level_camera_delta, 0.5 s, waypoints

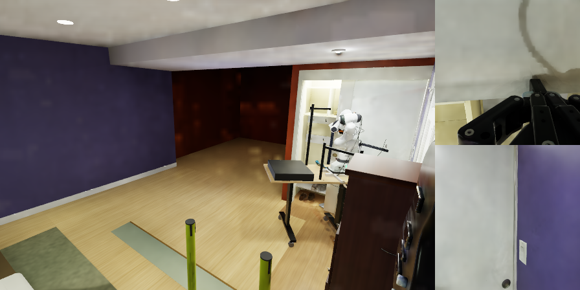R 1661 592 3075, 52 11 85, -6 99 -9, 0. Camera 1067, 0 26 96, 100 0 0

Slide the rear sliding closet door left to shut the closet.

R489500559498501501499
